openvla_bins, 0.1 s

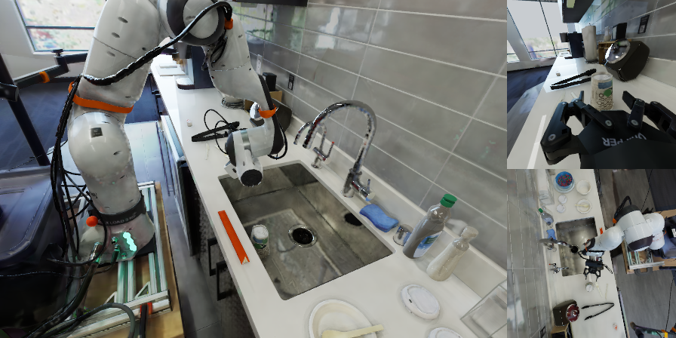R -50 -112 1084, -13 -42 90, 98 6 17, 88. Camera 803, 6 -82 -57

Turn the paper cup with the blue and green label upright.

128 128 128 128 128 128 255
